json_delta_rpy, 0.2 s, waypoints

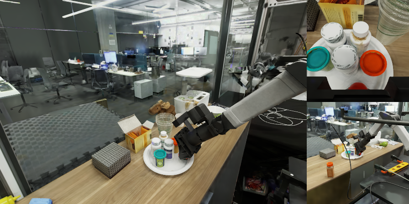R 549 -41 28, 69 5 -72, 7 -100 0, 34. Camera 300 416 472, 63 -69 -36, -75 -66 -2

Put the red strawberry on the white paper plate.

{"arm": {"position": {"x": 9.8, "y": -0.7, "z": -0.4}, "rotation": {"roll": -0.4, "pitch": -2.8, "yaw": -0.4}, "grip": 0.00}}
